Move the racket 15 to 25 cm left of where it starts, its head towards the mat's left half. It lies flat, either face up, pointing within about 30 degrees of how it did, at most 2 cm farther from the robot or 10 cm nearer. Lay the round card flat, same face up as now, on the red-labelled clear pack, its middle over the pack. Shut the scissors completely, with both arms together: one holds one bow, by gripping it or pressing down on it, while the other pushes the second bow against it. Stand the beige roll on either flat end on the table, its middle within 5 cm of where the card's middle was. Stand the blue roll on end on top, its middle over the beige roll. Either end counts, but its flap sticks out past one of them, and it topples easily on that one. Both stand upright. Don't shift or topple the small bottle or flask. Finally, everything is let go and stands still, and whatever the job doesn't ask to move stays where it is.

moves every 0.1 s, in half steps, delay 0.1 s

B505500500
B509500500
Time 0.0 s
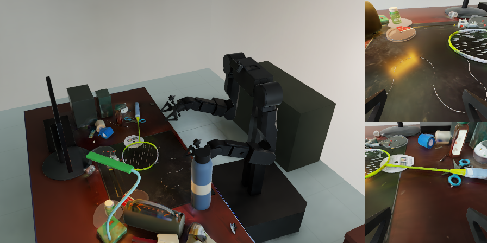C534 R469796703412537470468499595099e575808750 L505796592412536470469503595099e619808617

B514500500
B517500500
B519500500
B519500500
B519500500
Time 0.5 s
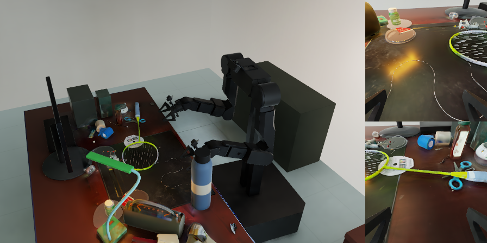C534 R465796702412537470468499595099e572808749 L501796591412536470469503595099e615808616

B514500500
B510500500
B505500500
hold
hold
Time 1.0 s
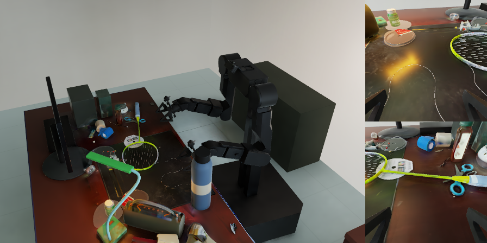C534 R462796700412537470468499595099e568808748 L497796589412536470469503595099e612808615

hold
R489504488502502494495 L514498521489504501490
R478504478502504486495 L528494543476510503490
R450500446504506476478 L554492585459518503473
R435498422506508468482 L570490607449524502479
R425498406505506466473 L573488625449528502467
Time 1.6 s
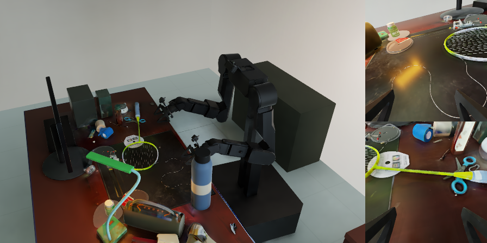C534 R456798697417551477473499596079e559808741 L503795599409527469475524594072e620807617

R425504406506506462484 L569482619446526505480
R427514413506508462473 L552494620448528506478
R429514414505508464483 L540508618448528504490
R436516418506506468478e397442441 L519526616449526502494
R441516424507504473489e403438454 L509540616449526500500
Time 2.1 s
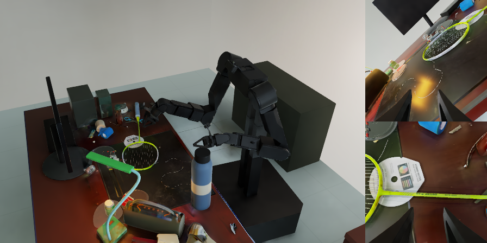C534 R439798678435575486482502598036e532800719 L516792627402508480491569572033e637803620

R446516434509500480494 L495558618448526498500
R451518444505500485500 L491562617448526500500
R460520441501498490500 L489564618448526498500
R464518444500500494500 L484558615448524500500
R470514457e459460483 L484548606453522502500
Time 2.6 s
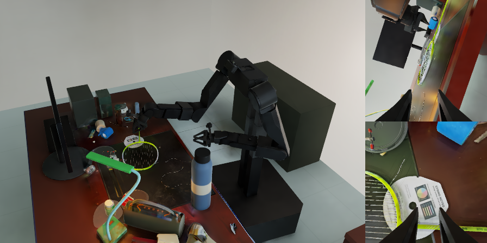C534 R426800664443582491483500599026e515787710 L516803654400501499500596529033e634804621

R474510462e461462491 L487548599456522500500
R480506479506496500500 L489536572468516500500
R484508499 L493524548481510500500
R491506503 L495512522489504501500
R495502503 L496506511
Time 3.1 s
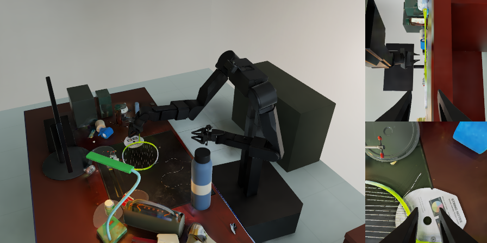C534 R422802657445583490483500599026e509781706 L514810671401500511500600501033e626807622

R495496503 L496502505
R493496502 L496500505
R493496502 L496500505
R495496503 L497500503
R497496503
R497500503
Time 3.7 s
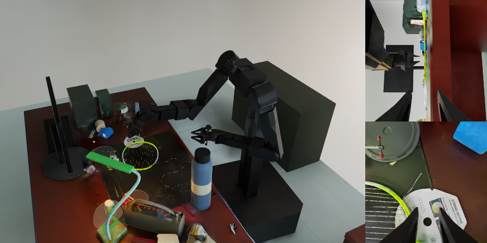C534 R422802657445583490483500599026e509780706 L513810672401500512500600500033e625807622

R497500503
R497500503
R499502504
R499502504
hold
hold
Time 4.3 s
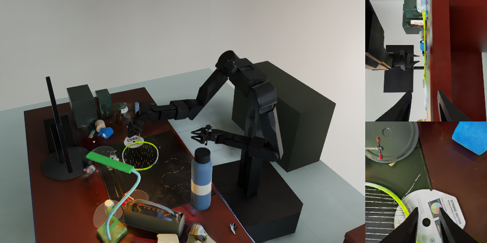C534 R421802657445583491483500599026e509780706 L513810672401500512500600500033e625807622

hold
R490514499
R480524498
R473544498
R470558496
R484568497
R501570496502500494500e489488501
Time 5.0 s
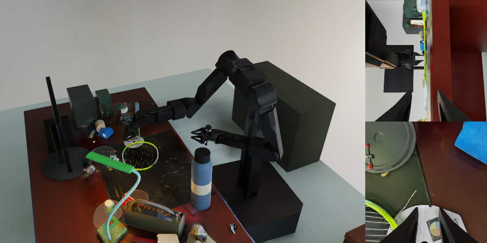C534 R414809657443582491483500599026e506777706 L513810672401500512500600500033e625807622

R519548500e503508511
R529534514506496494500
R545530529504500495500
R555530537
R555530537
